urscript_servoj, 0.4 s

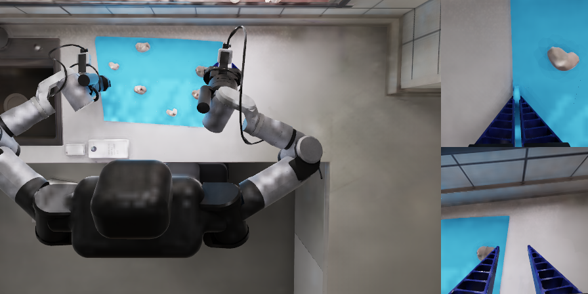R joints -39 -62 38 -131 -34 86 -20, 420 -228 161, 61 -5 -79, -9 -100 0, 45. L joints -51 62 -65 -104 57 68 25, 372 237 18, 20 1 -98, 9 -100 1, 9. Camera 234 -191 1417, -7 -2 -100, 0 -100 2
servoj([-0.6868, -1.0765, 0.6681, -2.2808, -0.5870, 1.5096, -0.3421]) # right
rq_move(144) # right
servoj([-0.8971, 1.0858, -1.1273, -1.8069, 0.9927, 1.1796, 0.4449]) # left
rq_move(233) # left

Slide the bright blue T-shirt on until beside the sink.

servoj([-0.8472, 1.2004, -1.1107, -1.7769, 1.0572, 1.0892, 0.5660]) # left
rq_move(255) # left
